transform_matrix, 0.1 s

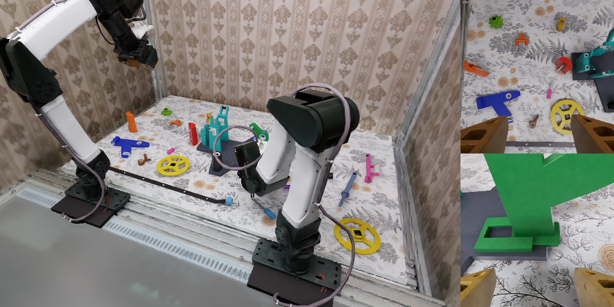R 269 -126 51, 88 15 -46, 10 -99 -13, 62. L 283 272 331, 54 0 -84, 2 -100 1, 51. Camera -405 -304 598, 76 31 -58, 38 -92 0
right matrix: 0.469 0.103 0.877 0.269 -0.064 -0.987 0.151 -0.126 0.881 -0.127 -0.456 0.051; gripper: 0.062
left matrix: 0.843 0.019 0.538 0.283 0.022 -1.000 0.001 0.272 0.538 0.011 -0.843 0.331; gripper: 0.051

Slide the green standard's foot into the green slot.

right matrix: 0.349 0.030 0.937 0.283 -0.048 -0.998 0.050 -0.119 0.936 -0.063 -0.347 0.067; gripper: 0.064
left gripper: 0.049
